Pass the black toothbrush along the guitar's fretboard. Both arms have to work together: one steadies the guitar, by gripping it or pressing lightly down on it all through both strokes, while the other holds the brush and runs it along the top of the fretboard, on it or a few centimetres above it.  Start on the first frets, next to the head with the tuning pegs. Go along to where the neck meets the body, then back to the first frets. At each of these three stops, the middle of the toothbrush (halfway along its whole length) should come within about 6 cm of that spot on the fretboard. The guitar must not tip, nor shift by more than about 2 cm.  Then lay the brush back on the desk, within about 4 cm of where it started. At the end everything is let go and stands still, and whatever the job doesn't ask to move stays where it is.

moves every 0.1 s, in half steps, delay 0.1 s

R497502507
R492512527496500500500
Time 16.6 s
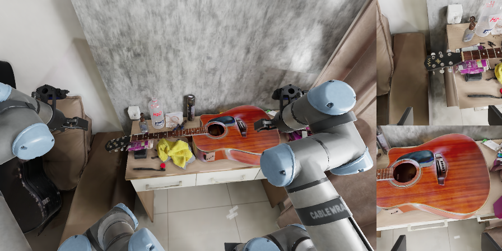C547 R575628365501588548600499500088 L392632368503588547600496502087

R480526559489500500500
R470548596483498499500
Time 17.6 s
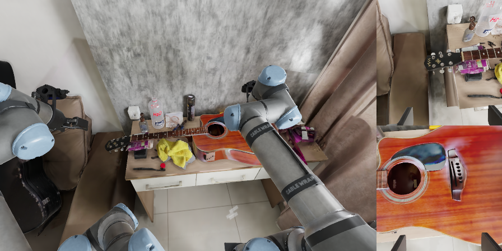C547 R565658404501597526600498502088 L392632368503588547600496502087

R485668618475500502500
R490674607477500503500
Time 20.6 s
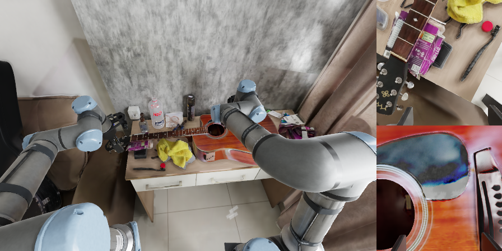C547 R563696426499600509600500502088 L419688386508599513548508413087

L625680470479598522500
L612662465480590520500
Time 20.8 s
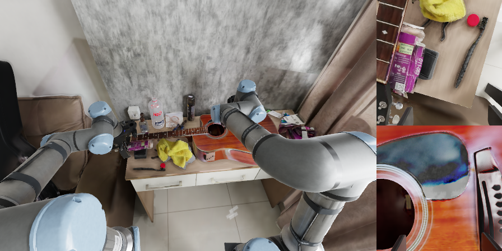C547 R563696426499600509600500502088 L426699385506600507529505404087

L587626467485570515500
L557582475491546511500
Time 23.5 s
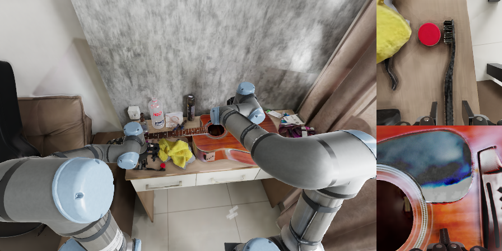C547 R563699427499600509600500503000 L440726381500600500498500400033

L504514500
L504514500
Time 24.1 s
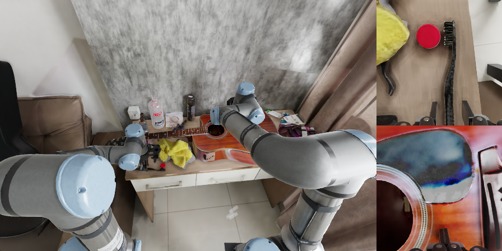C547 R563700427499600509600500503000 L441728381500600500498500400033

L502508501
L502506501
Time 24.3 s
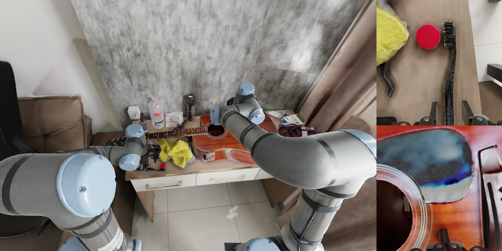C547 R563700427499600509600500503000 L441729381500600500498500400033

R500500500 L502506501
L502506501
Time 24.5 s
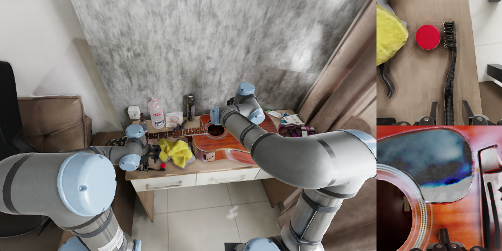C547 R563700427499600509600500503000 L441729381500600500498500400033

R499500502 L502506501
R499502502 L502508501
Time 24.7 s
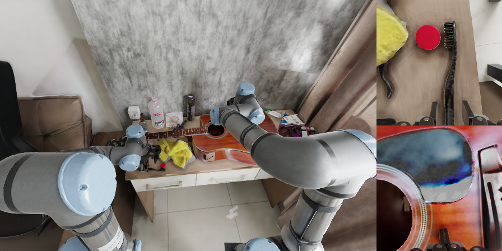C547 R563700427499600509600500503000 L442729381500600500498500400033

L503508499
L503508499
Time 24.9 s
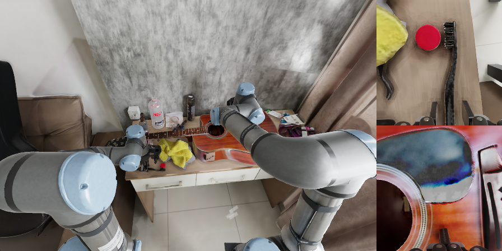C547 R563700427499600509600500503000 L442730381500600500498500400033

L503506499
L502504501500500500467
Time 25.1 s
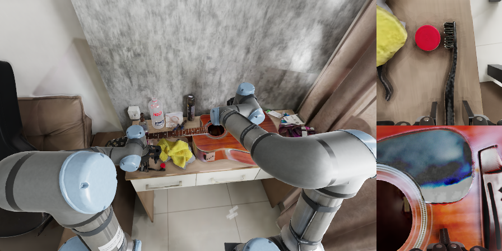C547 R563700427499600509600500503000 L442730381500600500498500400033

L502504501500500500467
L502502501500500500467
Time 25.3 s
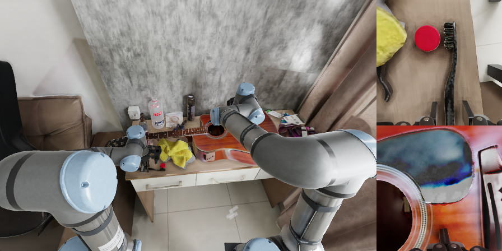C547 R563700427499600509600500503000 L442731381500600500498500400033

hold
L500500500500500500475
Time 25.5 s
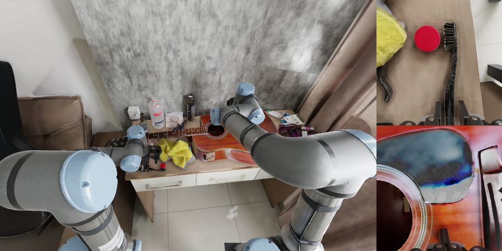C547 R563700427499600509600500503000 L442731381500600500498500400011

L500500500500500500488
L500500500500500500488
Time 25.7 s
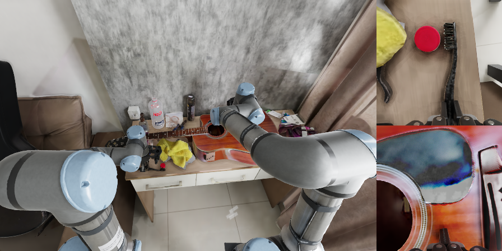C547 R563700427499600509600500503000 L442731381500600500498500400011

L500500500500500500488
L500478500
L500454500
L499416508
L497382521
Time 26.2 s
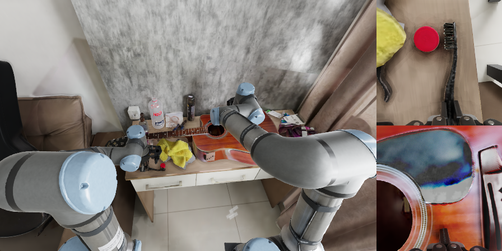C547 R563700427499600509600500503000 L442728381500600500498500400011

L496366544
L494360567
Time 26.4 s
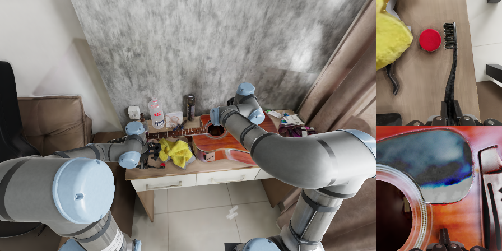C547 R563700427499600509600500503000 L442721382500600500498500400011

L493392560
L495424546
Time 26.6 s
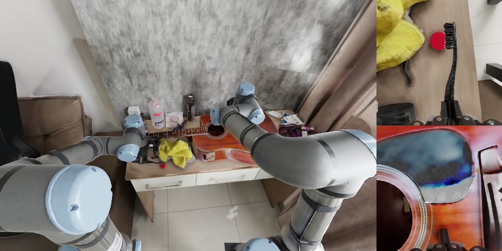C547 R563700427499600509600500503000 L442713386500600500498500400011

L495456526
L496476514
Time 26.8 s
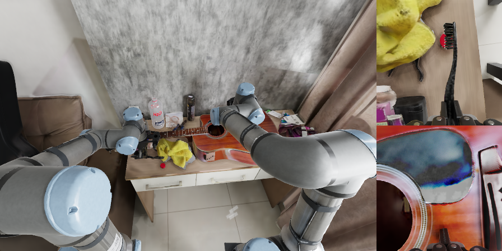C547 R563700427499600509600500503000 L442709389500600500498500400011

L497486507
L498492504
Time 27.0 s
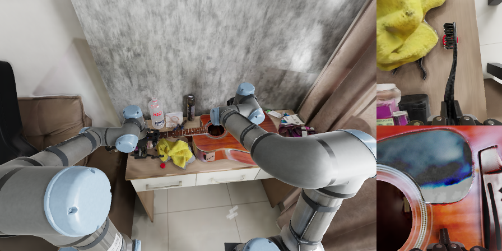C547 R563700427499600509600500503000 L441708389500600500498500400011

L498494504
hold
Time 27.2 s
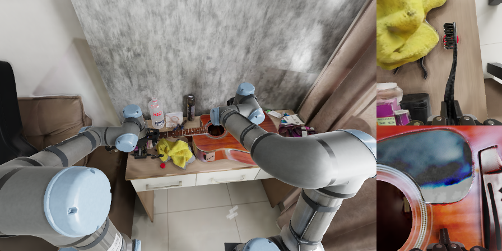C547 R563700427499600509600500503000 L441707390500600500498500400011

hold
hold
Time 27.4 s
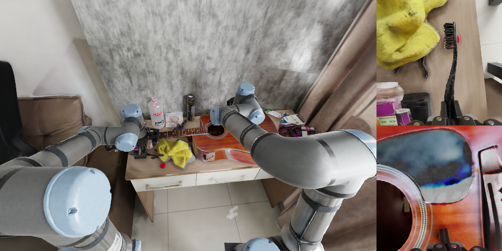C547 R563700427499600509600500503000 L441707390500600500498500400011

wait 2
L484498537499496497490
L445488618500488491490
L398484695498480484490
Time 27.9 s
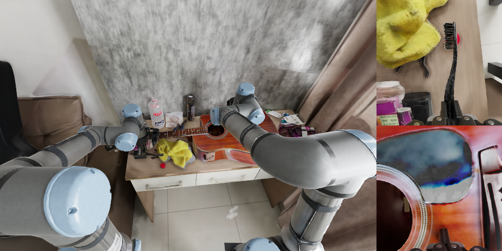C547 R563700427499600509600500503000 L440707392500600500499500400011

L406486677498482484490
L398490669500484485490
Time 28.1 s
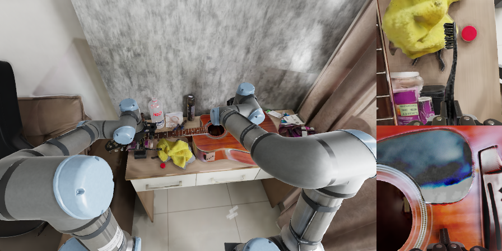C547 R563700427499600509600500503000 L434705405504600500504500400011

L427496614500488489490
L453500571501494494490
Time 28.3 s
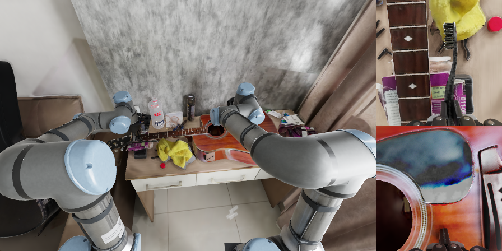C547 R563700427499600509600500503000 L428705414507600501507500400011

L474502539
L487502518
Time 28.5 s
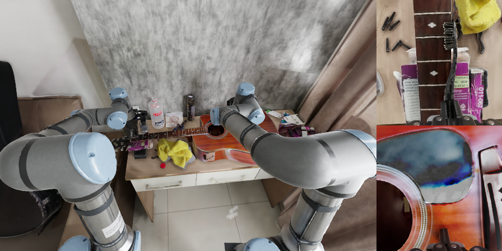C547 R563700427499600509600500503000 L426704418508600501508500400011

L494502508
L498502504
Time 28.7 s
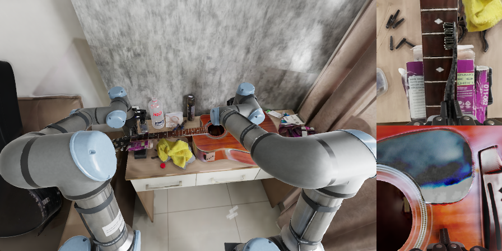C547 R563700427499600509600500503000 L425704419508600501508500400011

hold
hold
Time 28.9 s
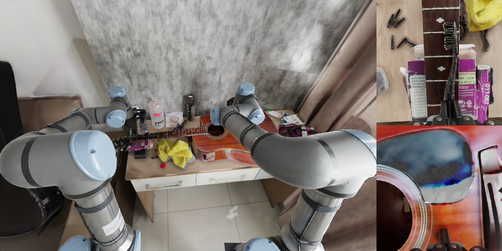C547 R563700427499600509600500503000 L425705419508600501508500400011

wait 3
L530496511
L609488535
L723476560
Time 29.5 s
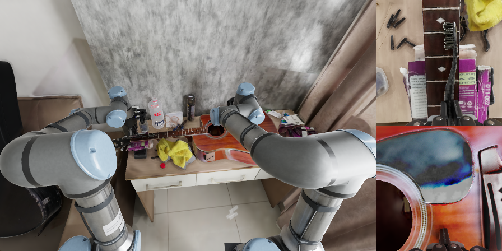C547 R563700427499600509600500503000 L427705420508600501508500400011

L707478555
L800472553
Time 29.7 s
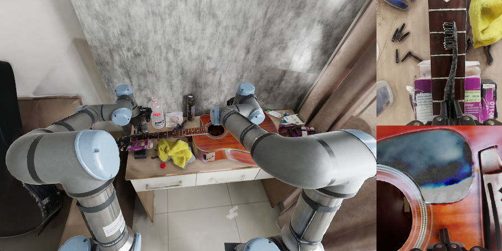C547 R563700427499600509600500503000 L440703424508600501508500400011

L735478533
L803476517
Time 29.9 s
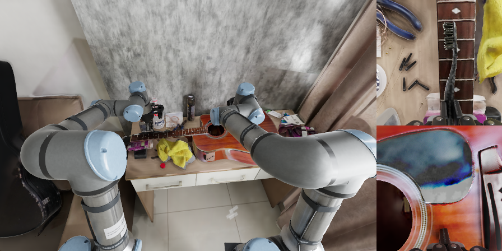C547 R563700427499600509600500503000 L456702427508600501508500400011

L735482504
L769482486
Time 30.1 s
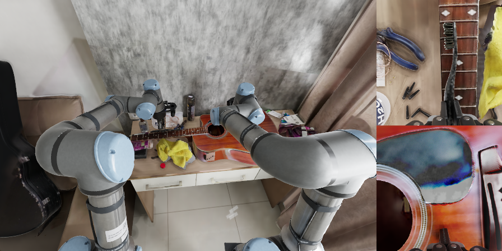C547 R563700427499600509600500503000 L472700428508600501508500400011

L700486484
L678490479
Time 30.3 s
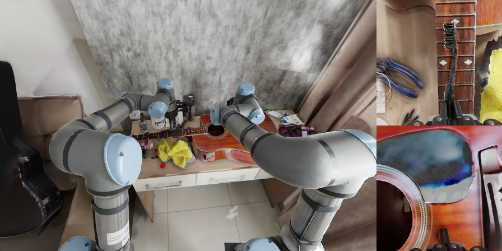C547 R563700427499600509600500503000 L487699428508600501508500400011

L622492482
L577496489
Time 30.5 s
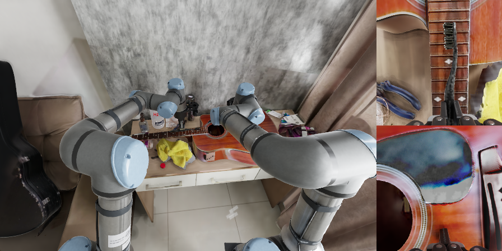C547 R563700427499600509600500503000 L496699426508600501508500400011

L543498493
L521498496
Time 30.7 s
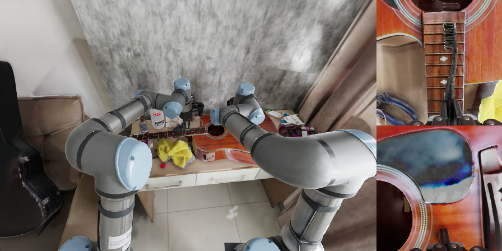C547 R563700427499600509600500503000 L501698426508600501508500400011

L510500498
L505500498
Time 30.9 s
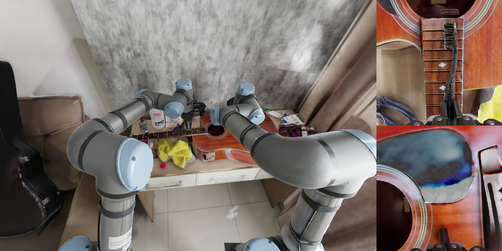C547 R563700427499600509600500503000 L502698425508600501508500400011

hold
hold
